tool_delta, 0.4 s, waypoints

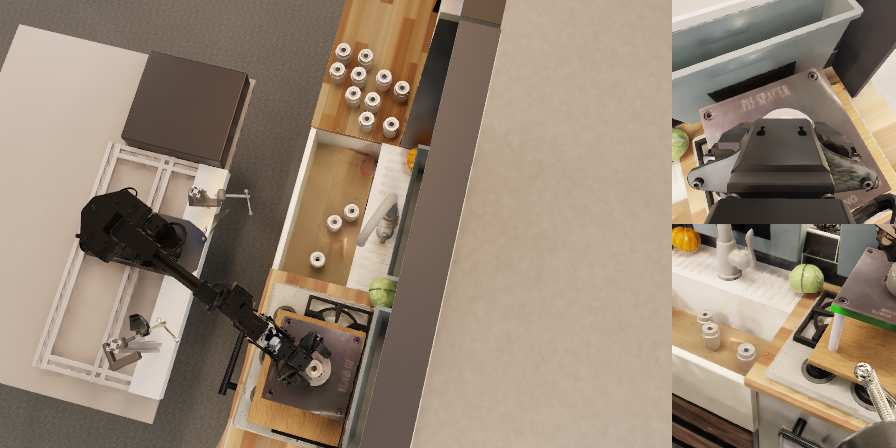R -43 1072 -26, 51 77 -38, -61 2 -79, 49. Camera 1241, 0 98 21, 100 0 0

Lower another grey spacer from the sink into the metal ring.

R503499500500502500501
